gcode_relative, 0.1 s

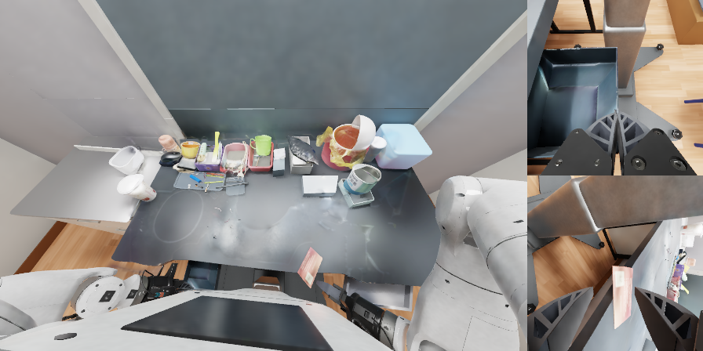R 56 -186 24, 38 68 -62, 32 53 78, 51. L 4 282 -38, -1 -50 -87, -100 0 0, 2. Camera 91 -18 630, 53 8 -84, 7 -100 -5

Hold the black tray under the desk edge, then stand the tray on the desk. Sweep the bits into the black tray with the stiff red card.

T1 G91 G1 X-2.9 Y2.0 Z-3.0 A5.4 B-3.0 C0.1 S44.1
T2 G91 G1 X0.0 Y0.0 Z0.0 A0.0 B0.0 C0.0 S0.0
